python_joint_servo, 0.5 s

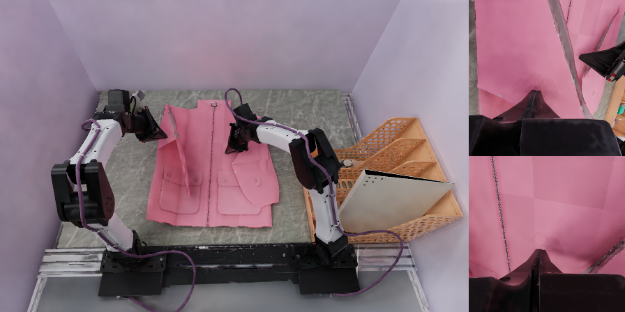R joints 32 125 88 -23 -9 40, 402 4 39, 35 41 -84, -1 -90 -44, 0. L joints 3 94 73 -35 28 -24, 389 228 162, 51 -45 -73, 14 -80 58, 0. Camera -183 16 968, 51 -3 -86, -2 -100 2
right.servo_j([0.559, 2.177, 1.544, -0.395, -0.166, 0.690])
right.gripper.move(0.000)
left.servo_j([0.046, 1.649, 1.271, -0.604, 0.483, -0.422])
left.gripper.move(0.000)

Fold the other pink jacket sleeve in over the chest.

right.servo_j([0.569, 2.206, 1.542, -0.412, -0.156, 0.685])
left.servo_j([-0.036, 1.651, 1.234, -0.533, 0.417, -0.519])
